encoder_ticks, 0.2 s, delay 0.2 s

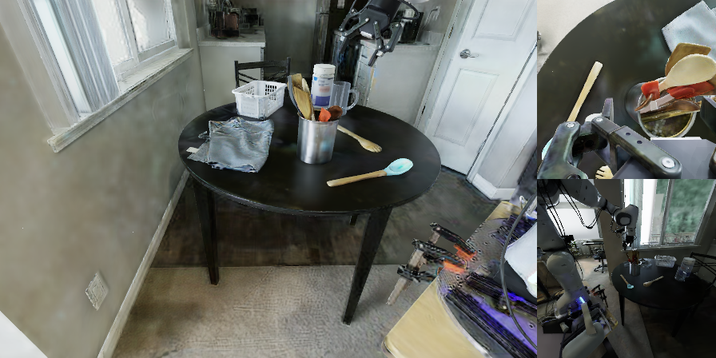R joints -8 -9 1 -124 27 119 60, 535 13 345, 14 38 -92, 97 14 21, 88. Camera 79 650 462, 65 -51 -56, -61 -79 2
1952,1951,2054,632,2354,3400,2728,88

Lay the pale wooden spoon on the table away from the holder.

1947,2034,2050,667,2528,3462,2949,88
